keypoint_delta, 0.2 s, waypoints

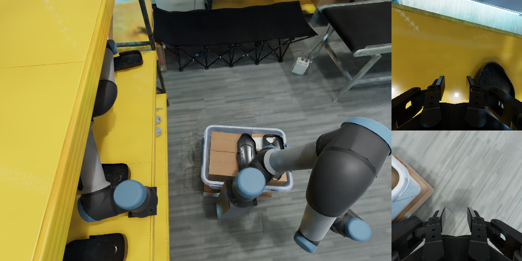R 616 1073 69, 20 97 17, 65 0 -76, 34. L -683 922 980, -13 98 14, -26 -17 95, 34. Camera 1044, -2 88 48, 100 2 0

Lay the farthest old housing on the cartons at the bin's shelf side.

R500500500497500504503500497 L578506552504498506506501517
